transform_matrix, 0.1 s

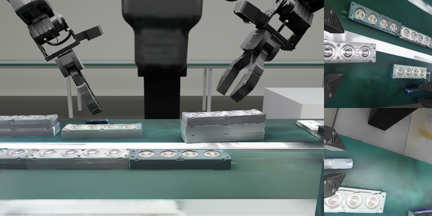R 161 -196 51, -10 41 -91, 97 25 0, 45. L 267 160 111, 8 -54 -84, -99 -17 1, 79. Camera 929 -3 241, -97 0 -24, 0 100 0
right matrix: -0.224 0.969 -0.100 0.161 0.877 0.245 0.413 -0.196 0.425 0.004 -0.905 0.051; gripper: 0.045
left matrix: 0.146 -0.986 0.084 0.267 -0.825 -0.168 -0.540 0.160 0.546 0.009 -0.838 0.111; gripper: 0.079

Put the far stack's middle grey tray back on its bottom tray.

right matrix: -0.171 0.982 -0.075 0.183 0.881 0.186 0.435 -0.253 0.442 0.009 -0.897 0.070; gripper: 0.060
left matrix: 0.145 -0.985 0.090 0.267 -0.825 -0.170 -0.539 0.163 0.546 0.004 -0.838 0.121; gripper: 0.082
